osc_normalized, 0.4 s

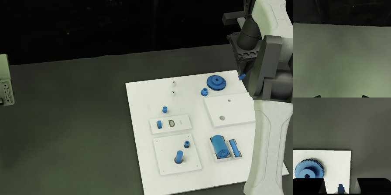R 443 -414 67, 14 -3 -99, -1 -100 3, 10. L 332 253 215, 70 1 -72, 1 -100 0, 73. Camera -107 12 714, 61 -14 -78, -20 -98 2

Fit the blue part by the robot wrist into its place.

[-0.138, 0.309, 0.007, -0.029, 0.000, -0.028, 1.00, 0.000, 0.000, 0.000, 0.000, 0.000, 0.000, -0.97]
